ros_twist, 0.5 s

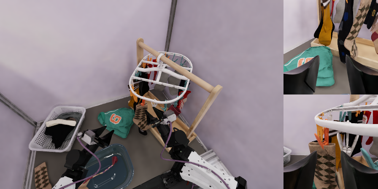R 281 -233 375, 93 9 37, 12 -99 -6, 42. L 312 8 280, 59 -78 20, -80 -60 5, 49. Camera -59 -41 916, 63 -26 -73, -38 -92 0

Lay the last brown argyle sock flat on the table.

right_twist: {linear: {x: 0.000, y: 0.000, z: 0.000}, angular: {x: 0.00, y: 0.00, z: 0.00}}
right_gripper: {position: 0.042}
left_twist: {linear: {x: 0.022, y: -0.126, z: -0.004}, angular: {x: -0.19, y: -0.11, z: -0.31}}
left_gripper: {position: 0.050}
